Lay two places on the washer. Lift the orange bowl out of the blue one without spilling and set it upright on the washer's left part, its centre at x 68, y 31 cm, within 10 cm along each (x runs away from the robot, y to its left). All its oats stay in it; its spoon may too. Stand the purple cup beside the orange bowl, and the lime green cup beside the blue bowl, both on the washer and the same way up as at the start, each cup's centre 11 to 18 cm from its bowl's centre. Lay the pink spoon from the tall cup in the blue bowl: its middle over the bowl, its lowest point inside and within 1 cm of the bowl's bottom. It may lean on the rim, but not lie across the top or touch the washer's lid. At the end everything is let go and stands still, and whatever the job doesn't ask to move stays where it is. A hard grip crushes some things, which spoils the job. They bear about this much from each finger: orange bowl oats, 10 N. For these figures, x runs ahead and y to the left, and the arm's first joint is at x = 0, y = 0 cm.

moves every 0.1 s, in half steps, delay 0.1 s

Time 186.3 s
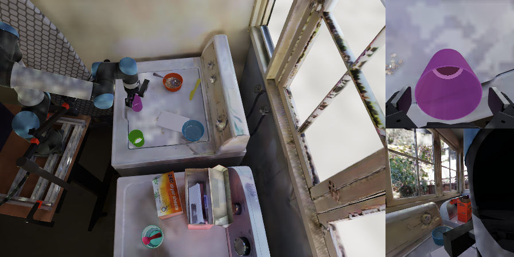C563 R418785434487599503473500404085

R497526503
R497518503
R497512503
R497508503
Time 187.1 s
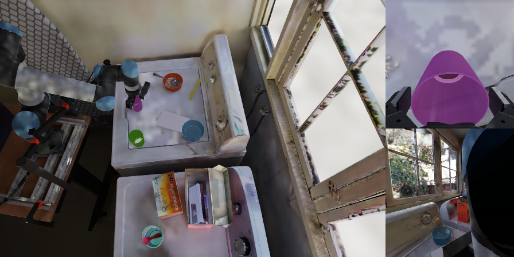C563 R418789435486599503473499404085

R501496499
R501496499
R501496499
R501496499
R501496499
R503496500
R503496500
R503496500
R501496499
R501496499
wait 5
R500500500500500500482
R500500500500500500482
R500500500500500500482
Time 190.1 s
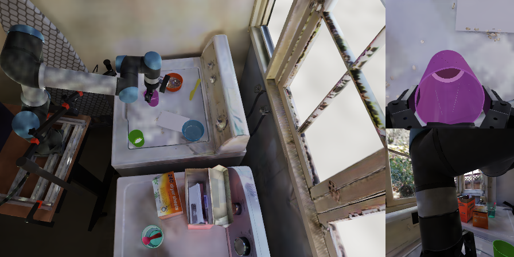C563 R445778437482598503473498404067

R611558517499500507500
R569568510
R537572509
R519558506
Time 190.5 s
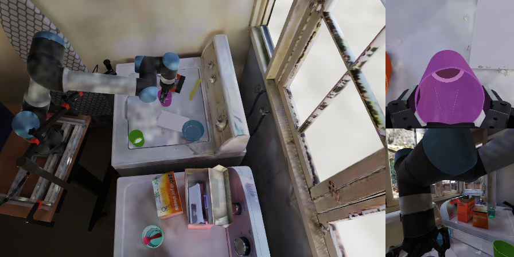C563 R460782439480598502473497404067

R507544504
R502532504
R499524504
R499520504
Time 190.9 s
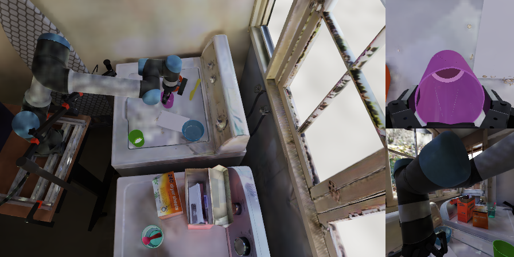C563 R462785439480598502473497404067

R497520503
R497518503
R497514503
R497510503
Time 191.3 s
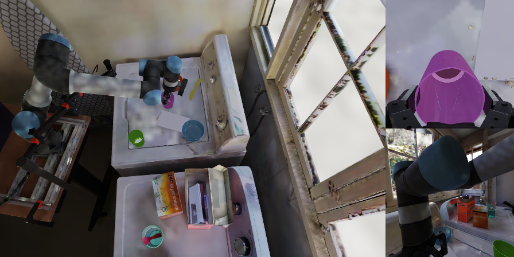C563 R462787439480598502473496404067

R496508502
R497506500
R497506500
R497506500
R497504500499500501518
R497504500499500501518
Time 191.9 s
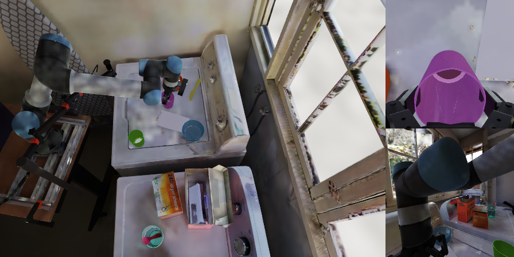C563 R462787439479598502473497404067

R500494500500498500518
R501482499499496499518
R507452495500494497507
R512424492500490494500
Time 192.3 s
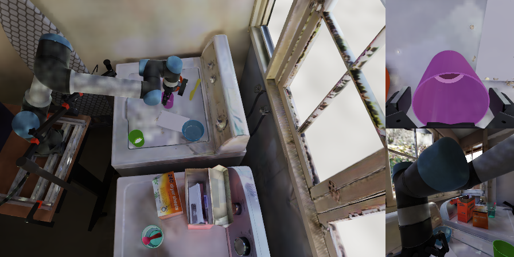C563 R462787439479598502473496404085

R498410469500486492500
R484402446499484489500
R455416406501482487500
R429434372501480484500
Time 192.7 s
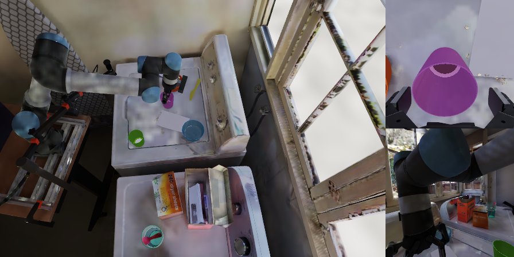C563 R462780437481598501478497402085

R408452348501478484500
R396466331500476482500
R389474325500474482500
R384480321500474482500
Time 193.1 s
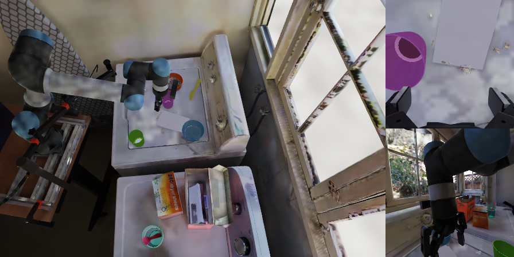C563 R453775420486599500487498401085

R381482321500474482500
R380484320500474482500
R388484335499476483500
R397486348501478484500
